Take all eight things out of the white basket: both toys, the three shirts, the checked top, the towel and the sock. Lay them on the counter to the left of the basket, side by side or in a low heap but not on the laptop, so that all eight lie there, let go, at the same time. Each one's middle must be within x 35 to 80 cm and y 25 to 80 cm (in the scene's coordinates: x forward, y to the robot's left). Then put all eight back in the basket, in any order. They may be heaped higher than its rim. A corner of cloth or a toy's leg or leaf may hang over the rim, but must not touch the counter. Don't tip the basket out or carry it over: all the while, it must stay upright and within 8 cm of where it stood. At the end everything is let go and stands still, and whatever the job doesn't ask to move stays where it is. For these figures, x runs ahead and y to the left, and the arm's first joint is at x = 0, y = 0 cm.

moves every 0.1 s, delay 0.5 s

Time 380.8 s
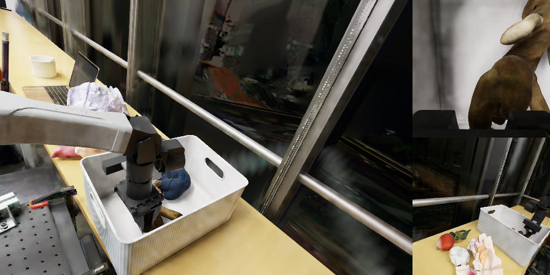C529 R489621337501600507574495567017

R503493502
R502495502
R500496501
R500496500
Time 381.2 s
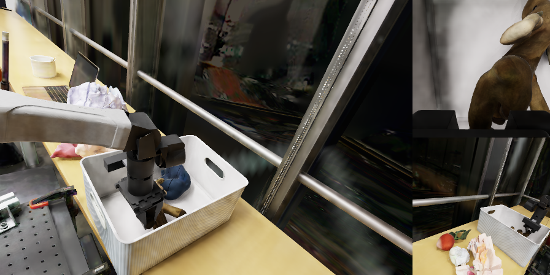C529 R491619338505600507575492566017

R499496500
R499496500
R499496500
R499496500
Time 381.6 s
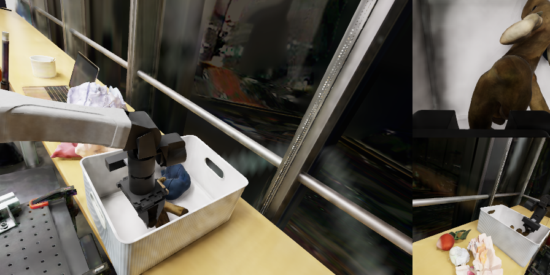C529 R492618339506599508575490566017

R499497500
R499498500
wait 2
R499502499
R499502499
R499502499
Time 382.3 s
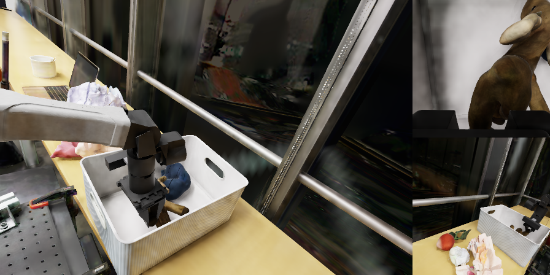C529 R492617339507599508574489566017

R499502499
R499502499
R499502499
R497510497499500501490
R495518496498500502490
R496524496
R499524498
R501518499
R500512499
R500507499499500500527
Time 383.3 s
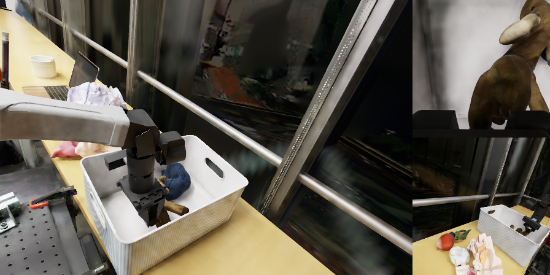C529 R491618339507599508575490566016

R500506499499500501527
R500506499499500501525
R500506499
R500505499
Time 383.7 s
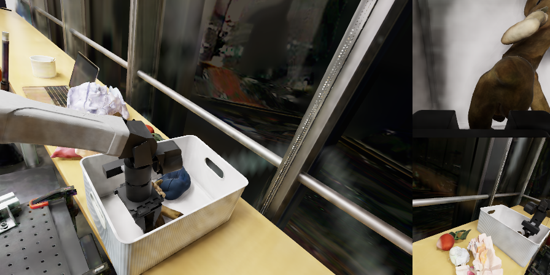C529 R491623338506599508575490566016

R500505499
R500505499
R500505499
R500490500500502500500
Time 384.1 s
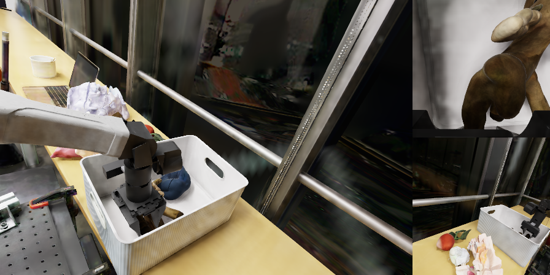C529 R491624338506599508575490566043

R500475500501503499500
R500454502503506498500
R499438504505509497500
R493432505509514495500
R485434505511518496500
R476443505513520497500
R475446508516521496500
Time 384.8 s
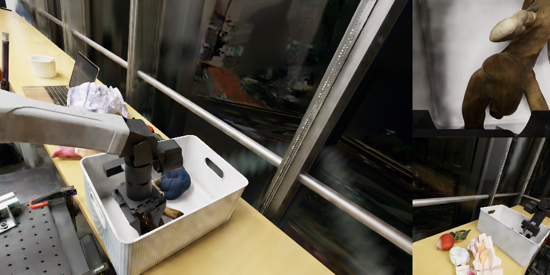C529 R491621338507599508575490565043

R474449513518522495506
R474453515519522496506
R473460522520522498506
R470466527521522500500
